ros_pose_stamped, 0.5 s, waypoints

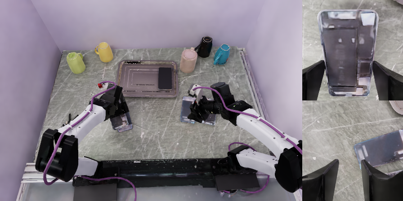R 226 -138 123, 37 68 -63, 85 -53 -7, 39. L 282 214 75, 54 8 -84, 28 -96 9, 78. Camera -187 61 965, 51 -2 -86, -7 -100 -2
right_pose: {position: {x: 0.2261, y: -0.1375, z: 0.1226}, orientation: {x: -0.797, y: -0.424, z: -0.359, w: 0.238}}
right_gripper: {position: 0.0389}
left_pose: {position: {x: 0.2820, y: 0.2138, z: 0.0754}, orientation: {x: 0.948, y: 0.148, z: 0.283, w: 0.002}}
left_gripper: {position: 0.0779}

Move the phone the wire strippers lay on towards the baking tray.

right_pose: {position: {x: 0.2262, y: -0.1376, z: 0.1226}, orientation: {x: -0.797, y: -0.424, z: -0.359, w: 0.237}}
right_gripper: {position: 0.0397}
left_pose: {position: {x: 0.2570, y: 0.0374, z: 0.0722}, orientation: {x: 0.941, y: 0.229, z: 0.250, w: 0.016}}
left_gripper: {position: 0.0365}
